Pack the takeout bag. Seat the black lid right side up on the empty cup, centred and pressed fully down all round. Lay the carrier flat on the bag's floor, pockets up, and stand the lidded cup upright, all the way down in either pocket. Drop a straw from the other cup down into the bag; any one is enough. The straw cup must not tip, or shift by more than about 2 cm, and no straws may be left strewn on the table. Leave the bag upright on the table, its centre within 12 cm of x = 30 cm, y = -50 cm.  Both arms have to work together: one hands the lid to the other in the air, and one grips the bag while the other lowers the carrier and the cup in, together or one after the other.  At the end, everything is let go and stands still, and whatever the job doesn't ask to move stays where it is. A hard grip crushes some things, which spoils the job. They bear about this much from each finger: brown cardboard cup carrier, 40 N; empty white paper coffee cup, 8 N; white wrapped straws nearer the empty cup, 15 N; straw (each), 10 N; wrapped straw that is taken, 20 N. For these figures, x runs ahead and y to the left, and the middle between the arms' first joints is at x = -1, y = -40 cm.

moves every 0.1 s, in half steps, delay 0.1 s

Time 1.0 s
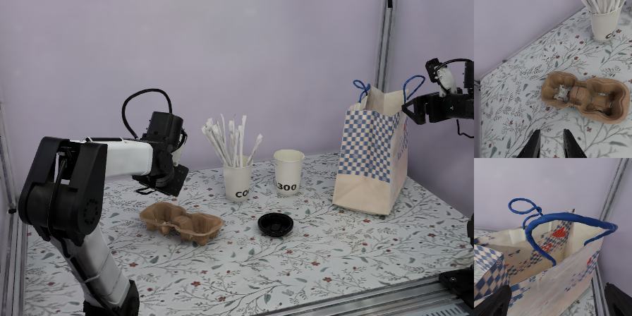C524 R614608581455524586588496547090 L461635525492557581591537483021

L571520516479534539500
L573522516479536538500
L573524514479538538500
L575526514479540536500
L575526514481540536500
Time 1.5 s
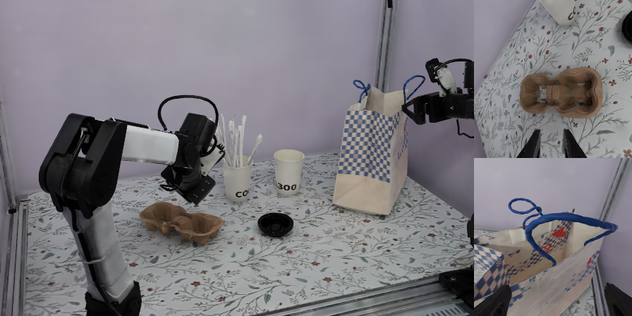C524 R614608581455524586588496547090 L476642527497569572575550456021

L577526512481542534500
L579528511481544534500
L581528511482546532500
L584530509480546530500
L585530510480548530500
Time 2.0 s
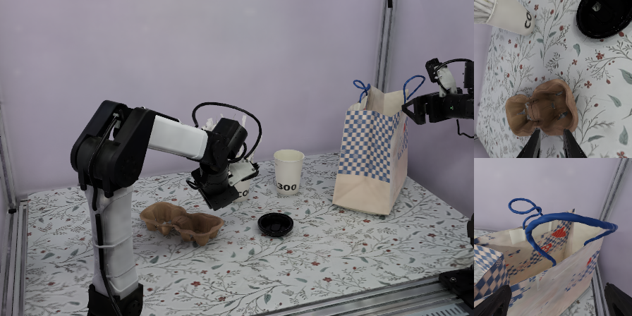C524 R614608581455524586588496547090 L491650530499577563550555433021

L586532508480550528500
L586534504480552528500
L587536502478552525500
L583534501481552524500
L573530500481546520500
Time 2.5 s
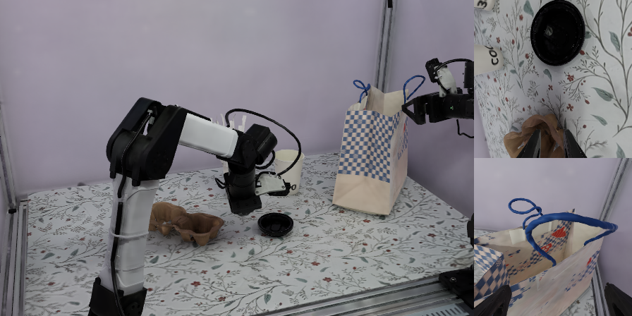C524 R614608581455524586588496547090 L506658533502584554520552417021

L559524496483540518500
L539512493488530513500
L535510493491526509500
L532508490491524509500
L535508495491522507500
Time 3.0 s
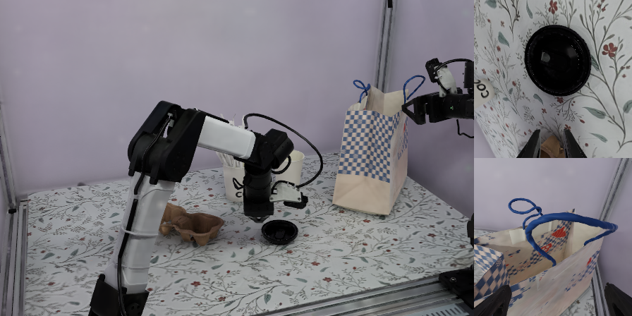C524 R614608581455524586588496547090 L515663534504588547500547412021

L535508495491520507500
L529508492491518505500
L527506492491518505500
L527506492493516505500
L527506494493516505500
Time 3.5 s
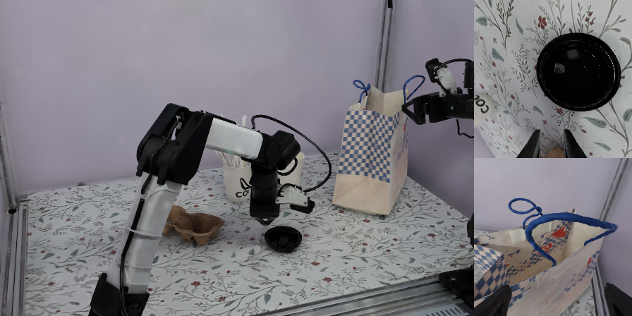C524 R614608581455524586588496547090 L519665535505590544491544411021

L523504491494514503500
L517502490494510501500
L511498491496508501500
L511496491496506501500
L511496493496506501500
